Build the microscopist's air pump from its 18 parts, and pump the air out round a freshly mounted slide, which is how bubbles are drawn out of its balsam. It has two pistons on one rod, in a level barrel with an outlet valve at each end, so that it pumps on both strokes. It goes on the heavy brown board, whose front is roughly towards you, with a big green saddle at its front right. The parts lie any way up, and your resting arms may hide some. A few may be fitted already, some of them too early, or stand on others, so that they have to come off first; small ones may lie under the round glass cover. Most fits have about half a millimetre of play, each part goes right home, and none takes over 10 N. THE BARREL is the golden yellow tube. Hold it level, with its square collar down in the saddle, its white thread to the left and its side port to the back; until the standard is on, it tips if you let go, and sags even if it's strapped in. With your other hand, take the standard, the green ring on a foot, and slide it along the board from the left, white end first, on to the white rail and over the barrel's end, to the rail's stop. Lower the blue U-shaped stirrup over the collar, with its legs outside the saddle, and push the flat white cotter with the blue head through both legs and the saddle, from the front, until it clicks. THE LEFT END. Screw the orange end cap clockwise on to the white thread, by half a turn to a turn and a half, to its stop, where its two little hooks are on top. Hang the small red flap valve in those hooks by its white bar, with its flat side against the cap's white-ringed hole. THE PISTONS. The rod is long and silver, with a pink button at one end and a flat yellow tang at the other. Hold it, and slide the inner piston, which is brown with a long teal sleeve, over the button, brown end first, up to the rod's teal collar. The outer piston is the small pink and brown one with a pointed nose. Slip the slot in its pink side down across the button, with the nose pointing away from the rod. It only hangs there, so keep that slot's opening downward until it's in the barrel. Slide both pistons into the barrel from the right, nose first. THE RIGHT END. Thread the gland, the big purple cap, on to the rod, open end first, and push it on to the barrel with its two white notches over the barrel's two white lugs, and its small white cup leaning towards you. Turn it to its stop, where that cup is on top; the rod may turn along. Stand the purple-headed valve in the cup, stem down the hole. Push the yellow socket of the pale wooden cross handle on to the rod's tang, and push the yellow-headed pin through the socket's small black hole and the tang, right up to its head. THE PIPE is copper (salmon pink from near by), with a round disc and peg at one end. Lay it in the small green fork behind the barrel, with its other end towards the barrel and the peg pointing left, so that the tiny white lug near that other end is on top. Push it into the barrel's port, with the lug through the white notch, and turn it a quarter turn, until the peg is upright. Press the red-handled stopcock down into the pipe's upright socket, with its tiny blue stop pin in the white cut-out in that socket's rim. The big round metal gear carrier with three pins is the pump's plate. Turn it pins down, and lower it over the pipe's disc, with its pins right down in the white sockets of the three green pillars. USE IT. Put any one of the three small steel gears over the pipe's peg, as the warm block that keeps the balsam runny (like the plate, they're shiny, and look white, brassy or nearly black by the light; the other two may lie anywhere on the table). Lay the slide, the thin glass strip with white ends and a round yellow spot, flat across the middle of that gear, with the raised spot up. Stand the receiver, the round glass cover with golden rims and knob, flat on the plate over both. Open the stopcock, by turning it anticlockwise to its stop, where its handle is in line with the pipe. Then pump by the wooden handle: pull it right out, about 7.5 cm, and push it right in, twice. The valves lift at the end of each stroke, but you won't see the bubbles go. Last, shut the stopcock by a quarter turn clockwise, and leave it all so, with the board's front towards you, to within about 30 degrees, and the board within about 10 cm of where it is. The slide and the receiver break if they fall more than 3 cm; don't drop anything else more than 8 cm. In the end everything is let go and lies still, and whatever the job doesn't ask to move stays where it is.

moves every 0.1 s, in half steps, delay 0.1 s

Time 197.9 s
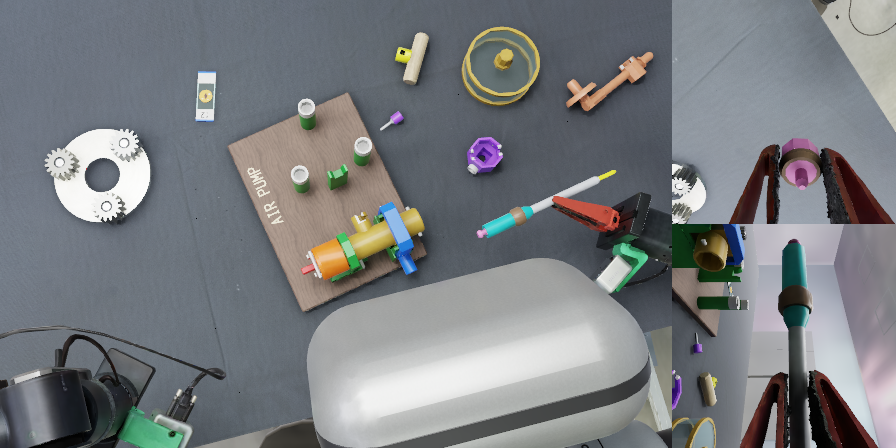C580 R568718302405500531500400500009 L446712242500600499457499410021

hold
L504502507502498501490
L514508526509492496490
L525514554517484490490
L540522577521476485490
L554528595523470477490
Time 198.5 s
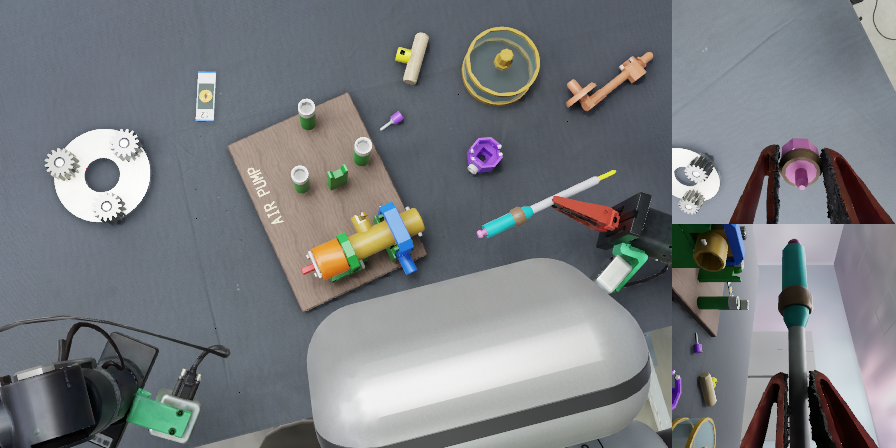C580 R568718302405500531500400500009 L449713253505599512469513406021

L571530606524472471490
L583530609526470465490
L596528606525472459490
L603526596520476456490
L606522584516480455490
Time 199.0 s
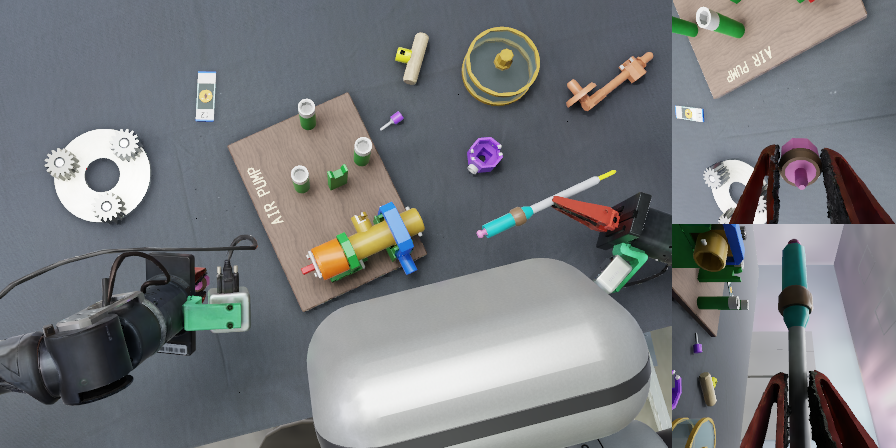C580 R568718302405500531500400500009 L468717281527587541506541409021

L606518569514484454490
L600514553511488457490
L587512538506492462490
L571510523503496472490
L545508510500498484490
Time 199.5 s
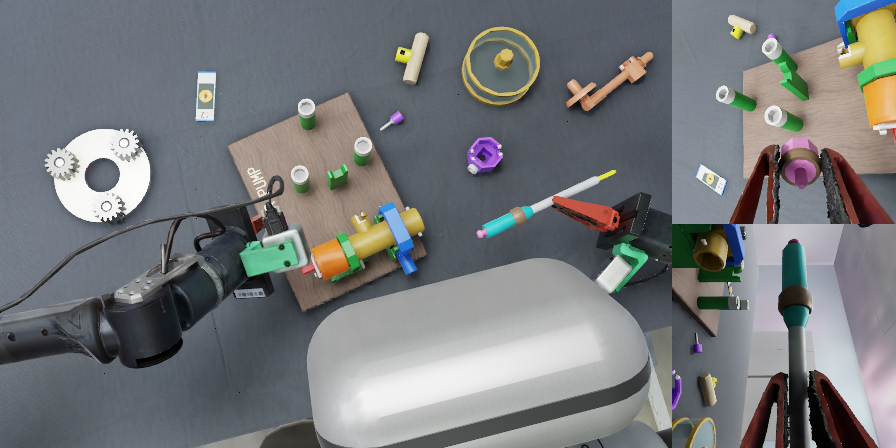C580 R568718302405500531500400500009 L488718296547569555532545416021

L523506500500500492490
L511504499
L504506499
L504504499
L504504499
